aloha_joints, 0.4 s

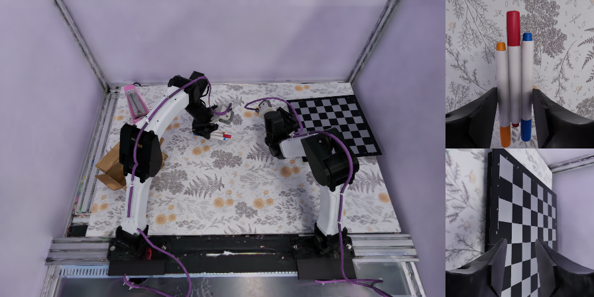R joints 22 116 56 33 44 -45, 478 -256 85, 86 -40 -31, 6 -52 85, 34. L joints -24 128 119 -74 31 77, 397 69 126, -10 -52 -85, -98 22 -2, 37. Camera -169 14 958, 51 1 -86, 0 -100 -1
[-0.421, 2.231, 2.081, -1.288, 0.549, 1.340, 0.44, 0.387, 2.029, 0.983, 0.583, 0.769, -0.780, 0.41]

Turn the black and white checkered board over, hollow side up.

[-0.410, 1.985, 1.936, -1.329, 0.567, 1.289, 0.41, 0.389, 2.038, 0.985, 0.582, 0.791, -0.765, 0.41]
